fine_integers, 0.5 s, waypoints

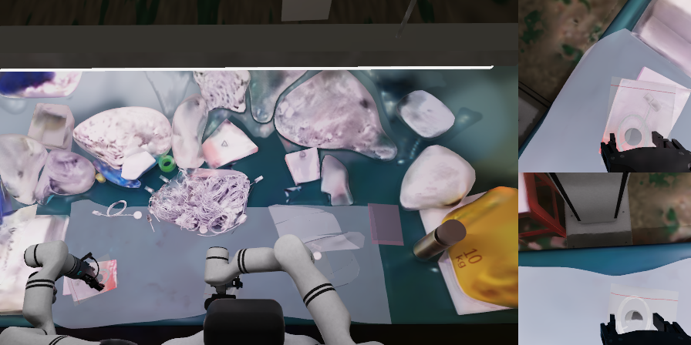R 227 63 26, -1 0 -100, 4 100 0, 63. L 252 489 44, 0 0 -100, 79 61 0, 63. Camera 24 -42 1283, 44 0 -90, -1 -100 0
22724,6287,2636,-655,-31343,-4,6321,25176,48903,4420,13803,28167,13,6288

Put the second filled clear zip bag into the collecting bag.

22845,6350,1899,-681,-31366,-31,6370,25154,48890,3426,13807,28170,-5,6418
